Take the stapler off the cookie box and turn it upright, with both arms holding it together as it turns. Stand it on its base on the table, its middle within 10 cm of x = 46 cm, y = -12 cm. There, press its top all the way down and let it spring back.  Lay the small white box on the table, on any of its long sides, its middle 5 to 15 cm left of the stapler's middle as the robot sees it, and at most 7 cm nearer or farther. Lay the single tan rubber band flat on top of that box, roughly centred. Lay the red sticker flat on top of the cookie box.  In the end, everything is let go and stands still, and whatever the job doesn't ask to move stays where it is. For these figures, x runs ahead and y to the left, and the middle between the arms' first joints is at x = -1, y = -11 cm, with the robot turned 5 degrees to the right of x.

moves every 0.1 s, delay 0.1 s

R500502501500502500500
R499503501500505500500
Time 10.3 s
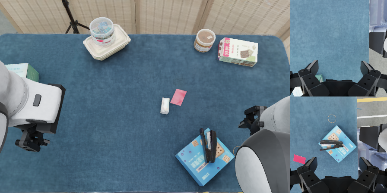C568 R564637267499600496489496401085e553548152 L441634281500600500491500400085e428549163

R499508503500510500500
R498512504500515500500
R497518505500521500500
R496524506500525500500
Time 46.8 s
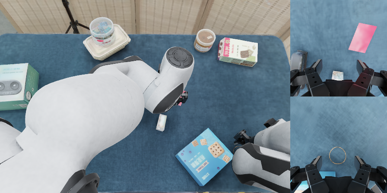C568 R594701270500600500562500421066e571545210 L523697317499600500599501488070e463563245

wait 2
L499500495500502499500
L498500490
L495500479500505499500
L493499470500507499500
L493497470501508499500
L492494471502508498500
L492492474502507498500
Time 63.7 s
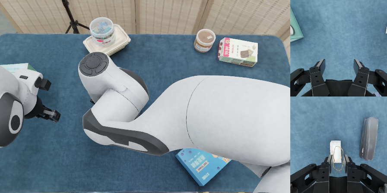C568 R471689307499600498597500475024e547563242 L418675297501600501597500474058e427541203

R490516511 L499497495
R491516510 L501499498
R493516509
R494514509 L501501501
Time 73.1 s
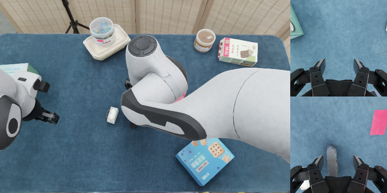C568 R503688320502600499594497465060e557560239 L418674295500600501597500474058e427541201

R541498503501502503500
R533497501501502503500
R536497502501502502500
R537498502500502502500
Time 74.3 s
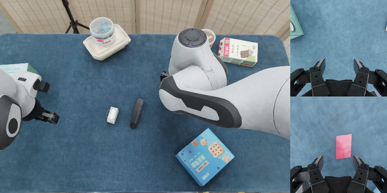C568 R534691327503600499590497456060e566560239 L418674295500600501597500474058e427541201

R508516499501499503500
R508516500501499503500
R507514500501498503500
R505510501501498502500
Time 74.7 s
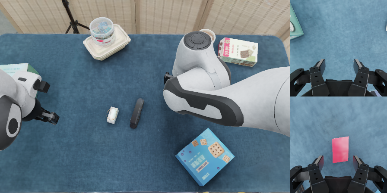C568 R536695327502600498589497455060e567561240 L418674295500600501597500474058e427541201

R503508501501498502500
R502508502502498502500
R501509503502498502500
R501511503502498502500
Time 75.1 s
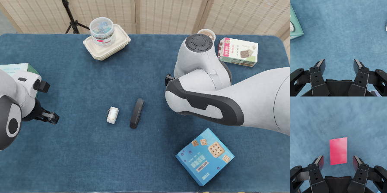C568 R538698327502600498589497455060e568563241 L418674295500600501597500474058e427541201

R501509502502498502500
R500507503
R499504503
R499502503
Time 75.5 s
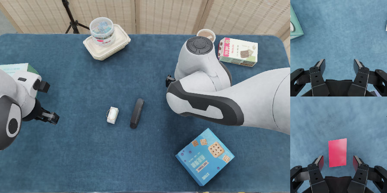C568 R538700327502600498590498456060e568564242 L418674295500600501597500474058e427541201

R499501503
R499501503
R499501502
hold
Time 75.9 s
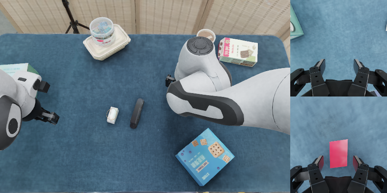C568 R538700328501600499590499456060e568564243 L418674295500600501597500474058e427541201

hold
hold
hold
R500499498
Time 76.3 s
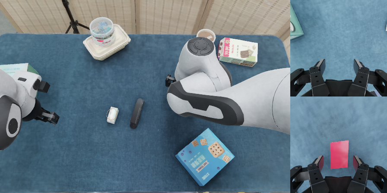C568 R538700328500600500590500457060e569564243 L418674295500600501597500474058e427541201

R500499498
R500499498
R500499498
R500499498
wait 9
R500502500
R500505501
R500508503
R500510504
R499512506
R498514506499501500500
R497516507
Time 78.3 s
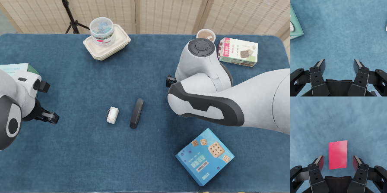C568 R539701328500600500590500457060e569564243 L418674295500600501597500474058e427541201

R497517509
R496517511
R497518512
R497518512
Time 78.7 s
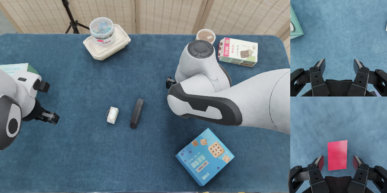C568 R539704327500600499590499457060e568565244 L418674295500600501597500474058e427541201

R497518511
R497518511
R498518511
R498518511
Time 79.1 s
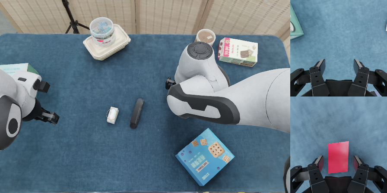C568 R538706327500600499590500456060e569567246 L418674295500600501597500474058e427541201

R498518511
R498518510
R498518510
R500500500500500500500
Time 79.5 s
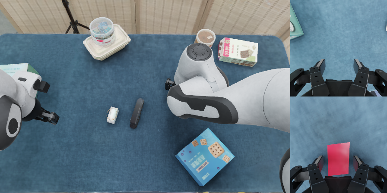C568 R538708328499600499590500457060e569568247 L418674295500600501597500474058e427541201

hold
hold
hold
hold
hold
